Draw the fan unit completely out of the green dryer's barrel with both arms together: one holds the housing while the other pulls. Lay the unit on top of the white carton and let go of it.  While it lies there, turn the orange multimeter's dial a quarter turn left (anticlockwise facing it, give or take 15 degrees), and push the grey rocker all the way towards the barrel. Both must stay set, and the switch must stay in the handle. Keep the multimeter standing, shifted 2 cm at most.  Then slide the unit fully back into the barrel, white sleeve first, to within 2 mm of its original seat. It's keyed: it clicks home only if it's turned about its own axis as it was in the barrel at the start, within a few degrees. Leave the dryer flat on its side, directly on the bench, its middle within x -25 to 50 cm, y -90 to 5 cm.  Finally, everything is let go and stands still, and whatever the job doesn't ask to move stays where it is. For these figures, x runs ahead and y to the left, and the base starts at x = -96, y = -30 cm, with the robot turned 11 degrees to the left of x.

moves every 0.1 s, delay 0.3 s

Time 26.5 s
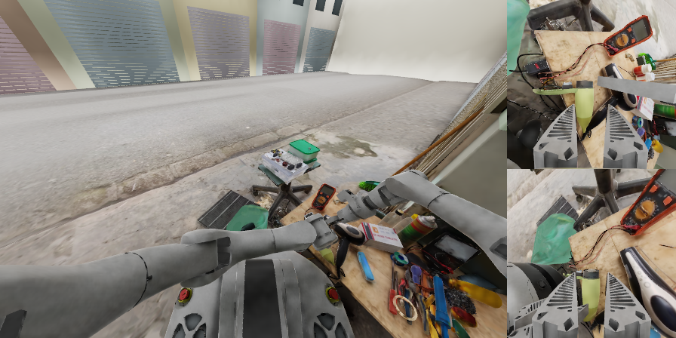C538 R594674351462592513590533529069e618576267 L588677334544585528584450521074e469583296 E500539

R500499503
R500499502
hold
hold
hold
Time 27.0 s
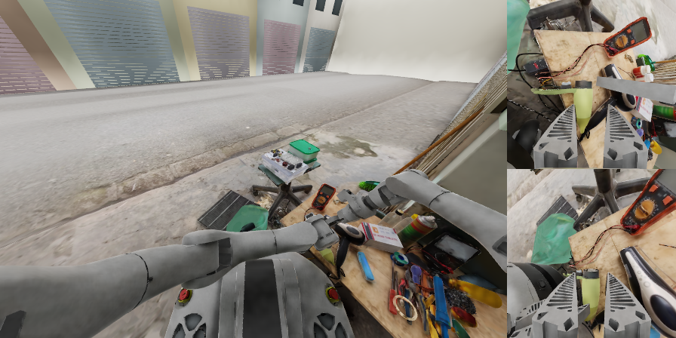C538 R594673352462592513590533529069e618575267 L589677334544585528584449522074e469584295 E500539

R497506499 L499507499
R495513498 L499513498
R491524494498500501500 L498521496500501500500
R490531492 L499525495
R489528496499501500500 L499524495500502501500
R491526497 L501520496
R493522495 L503515498
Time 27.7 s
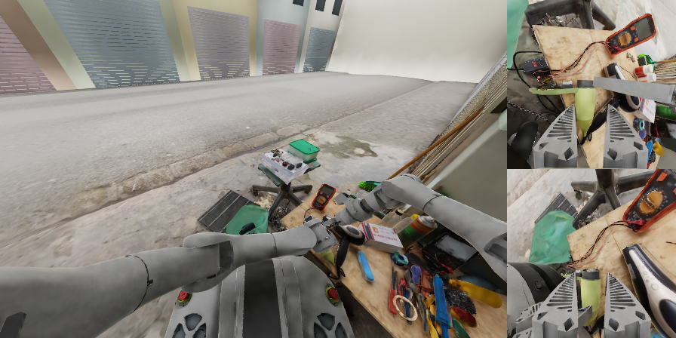C538 R592680351462592512590533529069e616577267 L589683334545585529583449521074e470584294 E500539

R494517497e497503501 L504513499
R495514499e497502502 L506511500
R497510504 L506511500
R497511503 L506509499
R496511501 L505508500
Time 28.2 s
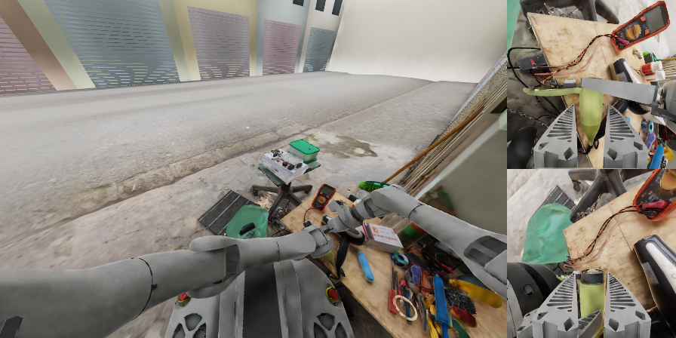C538 R588690350462592511590534528069e613581268 L590691334545585529584449520074e475584292 E500539

R497506501500501501495 L504505499499501500495
R499502500500500500495 L502501499499501500495
R500501499500500500495 L501499499499501500495
R500501499500500500495 L500500499500501500495
R501501499500500500495 L500500499500501500495
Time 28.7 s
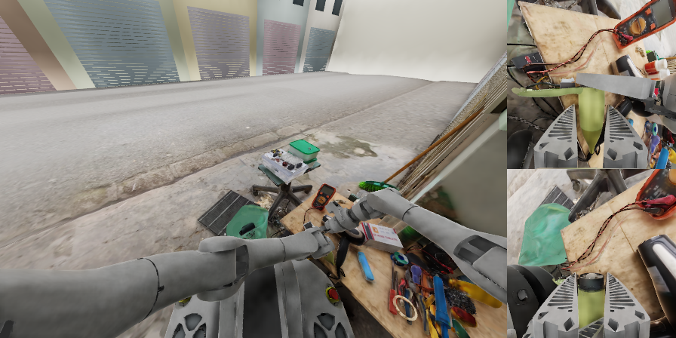C538 R586694351462592512590534527065e611583269 L592695334545585528584449520071e480581291 E500539

R501501499500500500495 L500500500500501500495
R501501499499500500495 L500500500500500500495
R501500499499500500495 L500500500500500500495
R500500499500500500495 L500500500500500500495
R500500499500500500495 L500500500500500500495
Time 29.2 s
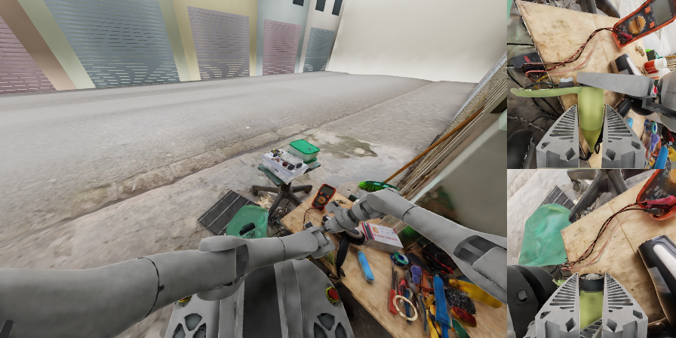C538 R586694351462592512590534528056e611583269 L592695334545585528584449519061e480581291 E500539

R500500499500500500495 L500500500500500500495
R500500499500500500507 L500500500500500500507
hold
hold
hold
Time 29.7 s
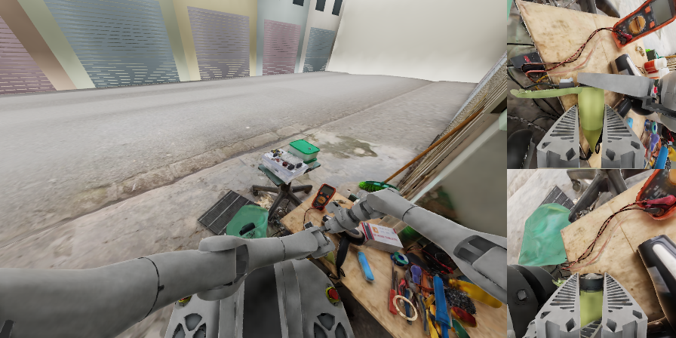C538 R586694351462592512590534528055e610583269 L592695334545585528584449519060e480581291 E500539

R499500503500500500504 L500500501500500500504
R498500506
R497499510
R495499513
R494498518
R494497521
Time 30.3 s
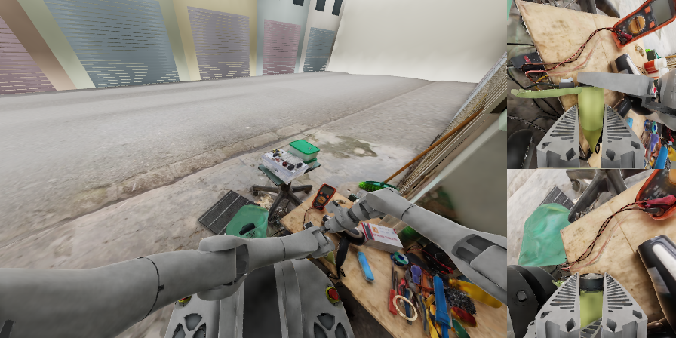C538 R586694352462592512590534527055e610583270 L592695334545585528584449519060e481581291 E500539

R493496523
R493496523
R493496523
R492496524
R492495525
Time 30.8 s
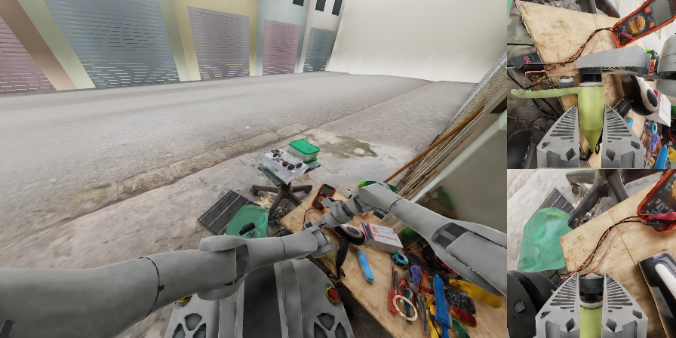C538 R584694359462592512590534527055e605583278 L592695334545585528584449519060e481581291 E500539

R492495525
R493495525
R492495525
R493495523
R493495520
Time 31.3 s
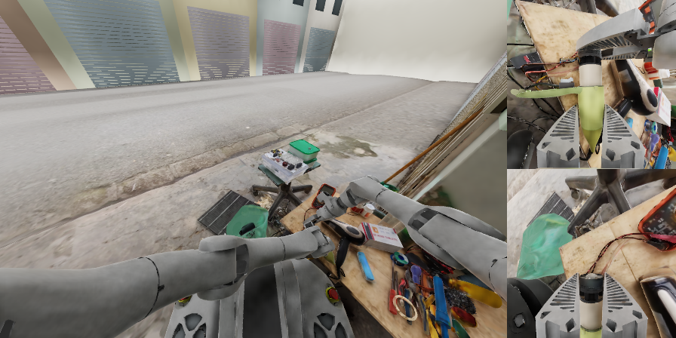C538 R581694368462592511590534527055e598582287 L592695334545585528584449519060e481581291 E500539

R495496514
R497497508
R499498504
R500499503
R500499503
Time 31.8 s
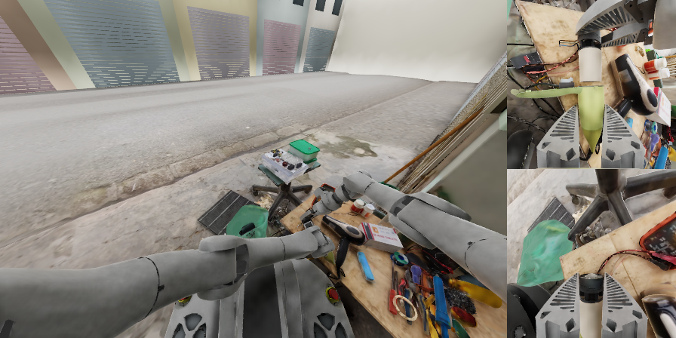C538 R579693375462592512590534527055e591580295 L592695334545585528584449519060e481581291 E500539

R500498503
R500499502
hold
hold
hold
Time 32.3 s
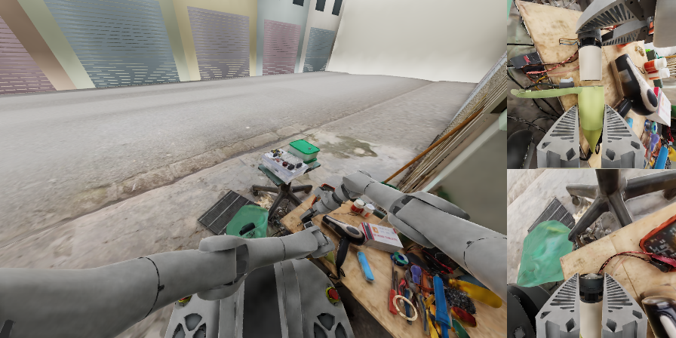C538 R579693375462592512590534527055e591580295 L592695334545585528584449519060e481581291 E500539

hold
R503492501
R506484502
R513473511500500498500
R517465520501500497500
R529457518502498494500
R540453511502497493500
